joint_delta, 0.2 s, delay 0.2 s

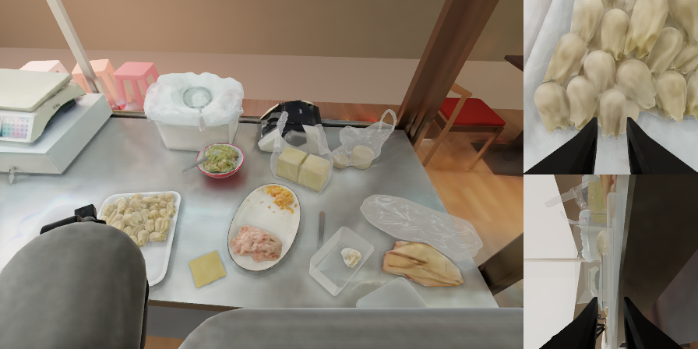R joints 49 4 49 -98 43 61 -81, 225 -285 6, 91 41 0, -1 0 -100, 20. L joints 16 19 35 -109 20 74 -2, 402 471 50, 37 21 -91, 48 -88 -1, 23. Torso joints 708. Base. Camera 65 61 681, 71 0 -71, 0 -100 0

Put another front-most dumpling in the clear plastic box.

R500500500500500500500501 L499501495502500499500499 B500500500
